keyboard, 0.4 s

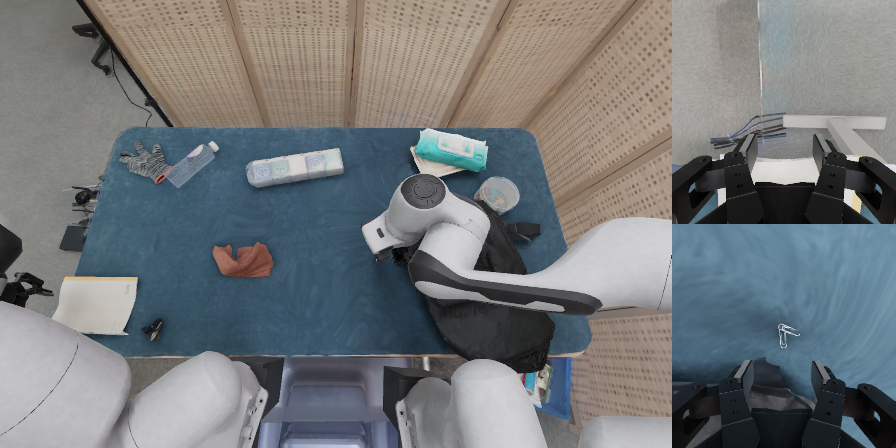R 148 770 232, 1 100 0, -40 0 92, 52. L -773 824 91, 0 100 -3, 0 3 100, 50. Camera 851, 0 93 36, 100 0 0

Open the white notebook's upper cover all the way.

L> d1 f7
